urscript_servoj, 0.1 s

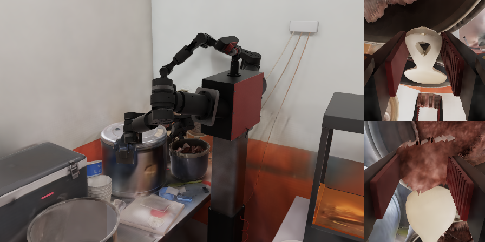R joints 16 65 115 58 -19 48 52, 546 -231 268, 0 0 -100, -55 -84 0, 40. L joints 20 93 -2 -91 -18 73 83, 378 -134 229, 53 -45 -72, 56 82 -11, 32. Camera -763 1386 1045, 55 -76 -34, -81 -59 0
servoj([0.2752, 1.1265, 2.0077, 1.0168, -0.3354, 0.8387, 0.8995]) # right
rq_move(136) # right
servoj([0.3478, 1.6201, -0.0427, -1.5946, -0.3101, 1.2709, 1.4425]) # left
rq_move(161) # left

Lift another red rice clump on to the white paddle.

servoj([0.2752, 1.1274, 2.0075, 1.0167, -0.3354, 0.8387, 0.9002]) # right
rq_move(133) # right
servoj([0.3394, 1.6209, -0.0470, -1.5690, -0.3223, 1.2454, 1.4555]) # left
rq_move(255) # left
